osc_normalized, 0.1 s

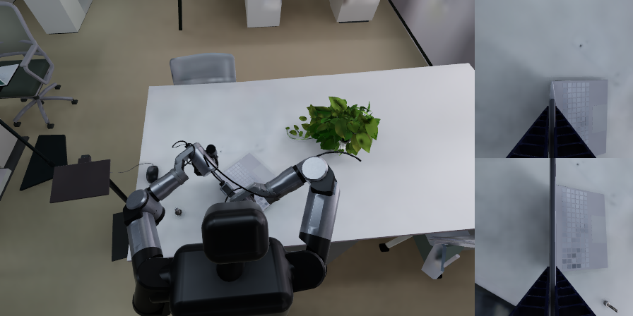R 348 -56 234, 52 9 -85, 59 -76 28, 8. L 536 79 229, 45 1 -89, 58 -77 28, 8. Camera -122 -30 1334, 53 -2 -85, -9 -100 -3

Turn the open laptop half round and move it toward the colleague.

[0.029, -0.036, -0.001, -0.001, 0.003, 0.105, 1.00, -0.040, 0.032, 0.001, 0.004, 0.001, 0.112, 1.00]
